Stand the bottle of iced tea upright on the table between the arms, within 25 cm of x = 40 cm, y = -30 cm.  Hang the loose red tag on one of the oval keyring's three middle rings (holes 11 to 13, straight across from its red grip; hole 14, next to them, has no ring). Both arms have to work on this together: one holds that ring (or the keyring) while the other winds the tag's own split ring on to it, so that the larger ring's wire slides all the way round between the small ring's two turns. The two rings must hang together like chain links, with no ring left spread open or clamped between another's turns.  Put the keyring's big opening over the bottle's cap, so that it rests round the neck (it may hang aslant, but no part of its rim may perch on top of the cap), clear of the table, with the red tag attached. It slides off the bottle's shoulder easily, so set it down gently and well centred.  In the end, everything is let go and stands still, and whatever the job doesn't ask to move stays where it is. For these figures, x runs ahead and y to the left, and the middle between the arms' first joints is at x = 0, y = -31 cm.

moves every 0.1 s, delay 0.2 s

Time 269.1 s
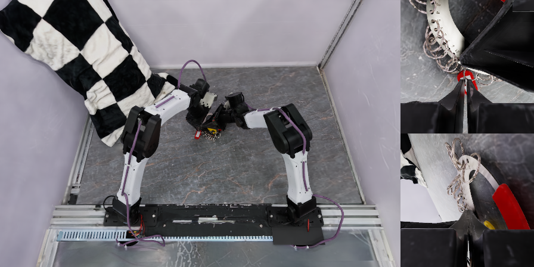C561 R493737393423556530550583475000 L489735386524596514583487445002

R508514511500506495500 L509501487495503498500
R508513511501506495500 L510500487495503498500
R508514511501506495500 L509500487495503498500
R508514511500506495500 L509500487495503498500
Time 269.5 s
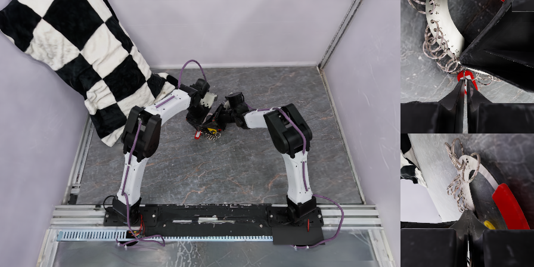C561 R493737393423556530550583475000 L489735386524596513583487445002

R508514511500506495500 L509500488496503498500
R508514511501506495500 L510500487496503498500
R508513511501506495500 L509501487495503498500
R508514511501506495500 L509500487495503497500
R508513511500506495500 L509501488495502497500
R508514511500506495500 L510500487495503497500
R508514511501506495500 L510500487495503497490
R508513511501506495500 L510500488495502497498
R508514511501506495500 L509501487495502497499
R508514511500506495500 L509500488495502497499
R508514511501506495500 L510500488495502497499
R508514511501506495500 L510500487495503497499
R508514511501506495500 L510500488496503497499
R508514511500506495500 L510500488495502497499
R508514511500506495500 L509500488495502497499
R508513511501506495500 L509500488495502497499
R508514511501506495500 L509501487495503497499
R508514511500506495500 L510500488495502497499
R508514511501506495500 L510500488495502497499
R508514511501506495500 L510500488495502497499
R508513511501506495500 L510500488495503497499
R508514511500506495500 L509500488495503497499
R508514511501506495500 L510500488496502497499
R508514511501506495500 L510500488496502497499
R508514511501506495500 L509500488498502496499
R508513511501506495500 L509500488500502494499
R508514511500506495500 L509499488503501492499
R508513511501506495500 L510499488506500490499
R508514511501506495500 L510498489507500489499
R508514511501506495500 L511498490507499489499
R508514511501506495500 L511497491507499488499
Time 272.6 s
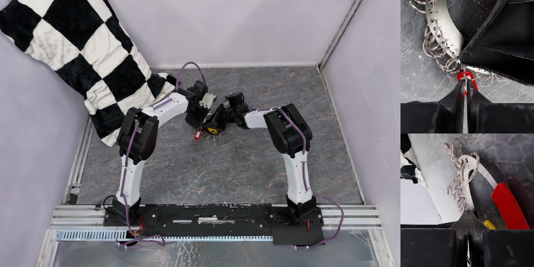C561 R493737393423556530550583475000 L489735385527594520582488444002

R509514511501506495500 L511496492508499488499
R509514512501506495500 L512495492508499488499
R509514512501506495500 L512494493508499488499
R509513511500506495500 L510494497509499488499
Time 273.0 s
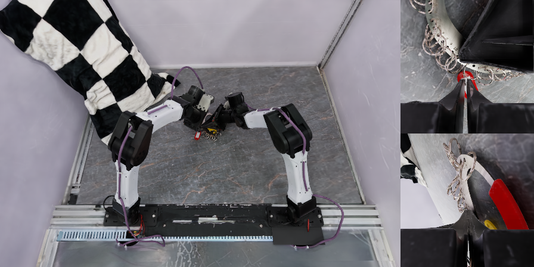C561 R493737393423556530550583476000 L489735384534590529582487444002

R509513509500506495500 L506493505511497489499
R509513508499505495500 L499493519512495493499
R509513507499505496500 L496493525512494496499
R509513507499505496500 L494493527511493498499
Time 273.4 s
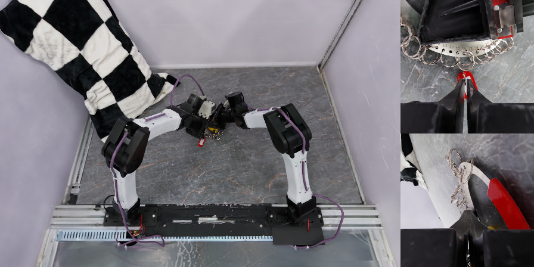C561 R493737394423555532550583477000 L494735376544586528578479441002

R509513506499505496500 L492493528511493499499
R509513506499505495500 L491493528511493500499
R509513506498505495500 L490493528511493501499
R509513506498505496500 L490493528511493501499
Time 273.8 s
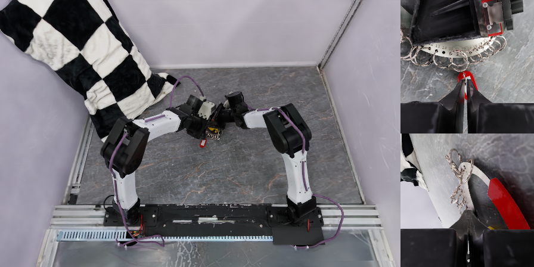C561 R493737394423555532550583477000 L495735375546584527577476441002

R509513506498505495500 L490493528511493501499
R509513506498505495500 L490493528511493501499
R509513506498505496500 L492493526511494500499
R509513505498505496500 L492493525511495501499
R509513505498505496500 L492493525511495501499
R509513505498505496500 L492493525510495501499
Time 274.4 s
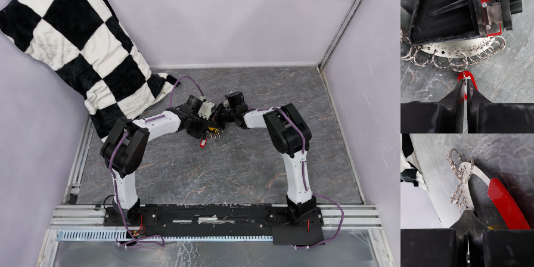C561 R493737394423555533550583477000 L495735375547584528578476442002

R509513505498505496500 L492493525510495501499
R509513505498505496500 L492493525510495501499
R509513505498505496500 L492493525510495501499
R509513504498505496500 L492493524510495501499
R509513504498504496500 L492493524510495501499
R509513504498504496500 L492493524510495501499
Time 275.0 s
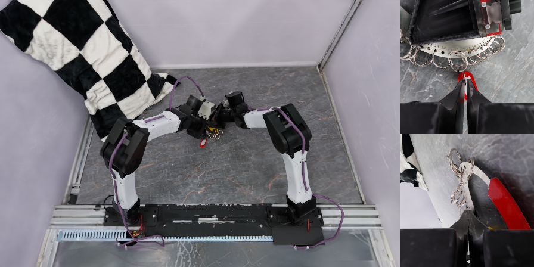C561 R493737395423555533550583477000 L495735376547584528578476441002

R509513503498504496500 L492493524509495501499
R509513503498504496500 L492493523509495502499
R509513503497504496500 L492493523509495502499
R509513503497504496500 L492493523509495501499
R509513503497504496500 L492493523509495501499
R509513502497504496500 L493493522509495501499
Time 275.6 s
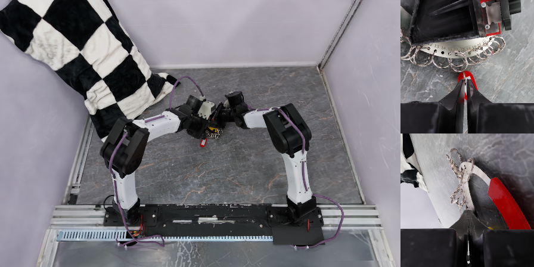C561 R493737395424555534550583477000 L495735376547583529578476441002

R509513501497503496500 L496494517507497501499
R509513501497503496500 L504494506504500499499
R509513501497503496500 L510494497500503497499
R509513501497503496500 L511495495499504496499
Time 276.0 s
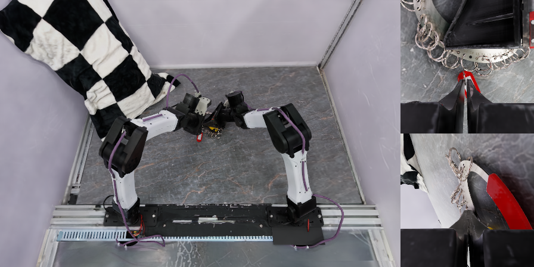C561 R493737395424555534550583477000 L490735383540583539583485446002

R509513501497503496500 L510495495499503496499
R509513501497503496500 L510495495499503496499
R509513501497503496500 L508495496499503497499
R509513501497503496500 L507496497499502498499
